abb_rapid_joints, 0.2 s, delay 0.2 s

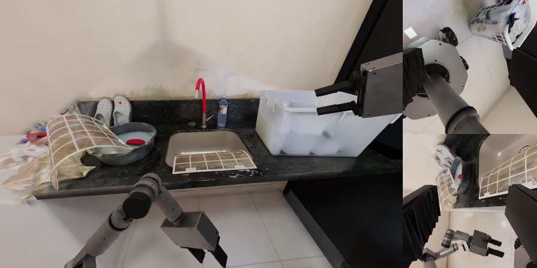R joints 89 -3 -27 -85 130 74 42, 604 -369 361, 45 78 -43, 8 -51 -86, 58. L joints 26 109 -62 -98 -44 106 -63, 375 -37 -41, -24 -54 -81, -30 -75 59, 72. Base. Camera 208 -1 477, 87 -2 -50, -1 -100 1
T_ROB_R: MoveAbsJ [88.5,-2.7,-27.2,-84.8,130.0,74.0,41.6], vmax, fine, tool0;
T_ROB_R: g_MoveTo 57.6;
T_ROB_L: MoveAbsJ [26.2,108.9,-61.5,-98.1,-43.6,105.6,-63.1], vmax, fine, tool0;
T_ROB_L: g_MoveTo 72.0;
Set_base [0.0,0.0,0.0];

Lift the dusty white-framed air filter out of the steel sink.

T_ROB_R: g_MoveTo 58.2;
Set_base [-9.5,-9.6,-2.0];
